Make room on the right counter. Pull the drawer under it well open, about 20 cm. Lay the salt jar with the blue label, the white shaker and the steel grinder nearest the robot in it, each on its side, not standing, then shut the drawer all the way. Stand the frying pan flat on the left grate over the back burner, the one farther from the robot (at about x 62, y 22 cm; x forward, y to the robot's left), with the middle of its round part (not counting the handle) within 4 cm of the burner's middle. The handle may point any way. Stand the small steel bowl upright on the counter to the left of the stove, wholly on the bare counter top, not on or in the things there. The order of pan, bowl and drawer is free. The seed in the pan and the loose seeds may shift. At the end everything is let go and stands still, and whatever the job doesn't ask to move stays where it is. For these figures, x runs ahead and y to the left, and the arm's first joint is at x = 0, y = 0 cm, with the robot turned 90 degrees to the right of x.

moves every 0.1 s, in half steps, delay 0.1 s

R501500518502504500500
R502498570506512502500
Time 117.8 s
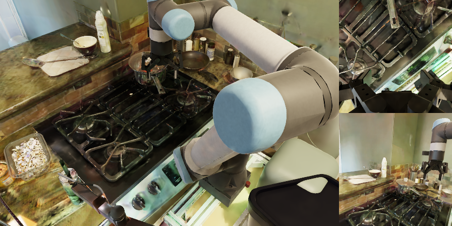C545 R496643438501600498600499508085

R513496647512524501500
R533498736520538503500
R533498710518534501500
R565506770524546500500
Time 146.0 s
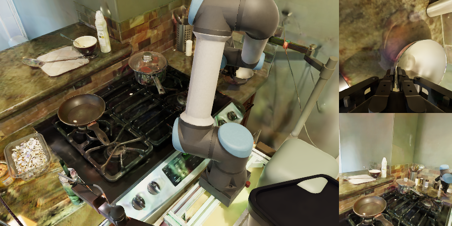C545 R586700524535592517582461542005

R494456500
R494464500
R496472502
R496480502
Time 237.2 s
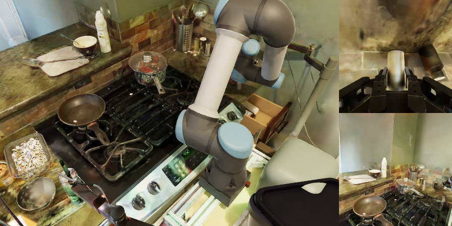C545 R609696554520569569414479546027

R573490287473600580490
R554494274473604578490
R536498271473606576490
R516502275474606570490
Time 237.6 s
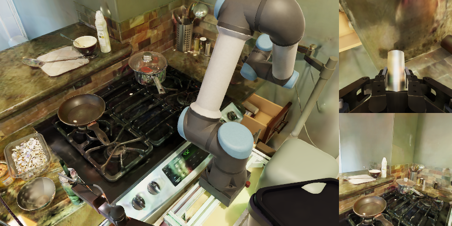C545 R618695530519583553449463577027

R500506286474600564490
R488508302476594558490
R479508327479582549490
R477508359482568539490
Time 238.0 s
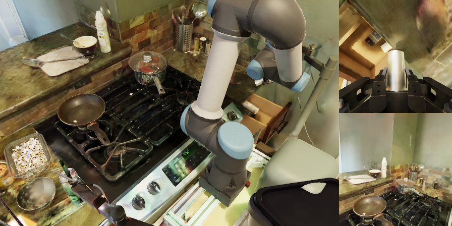C545 R619695504514592536496464593027

R479508397486550527490
R486506433491532517490
R491504460495518510490
R497504478496510506490
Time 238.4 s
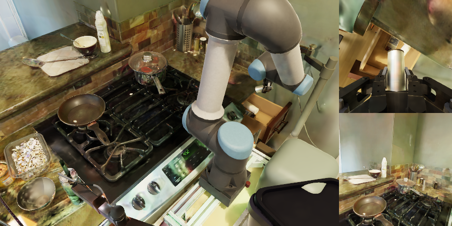C545 R617696491509596528521471593027

R499502488498506502490
R500502494
R500502496
hold
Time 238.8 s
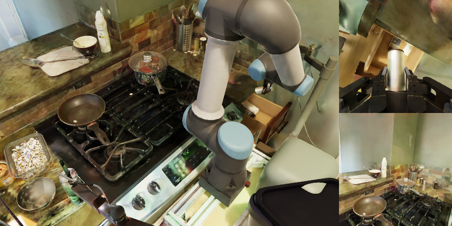C545 R616696489508596527525472593027

hold
hold
R506506504500502502490
R521524517504512504490
R540554534508528507490
